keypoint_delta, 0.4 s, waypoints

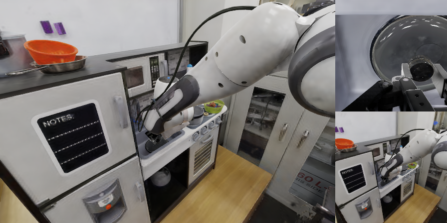R -74 489 596, -20 95 22, -74 1 -68, 30. Camera 530, -2 49 87, 100 4 0

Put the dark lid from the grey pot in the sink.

R500500500481500483519500517
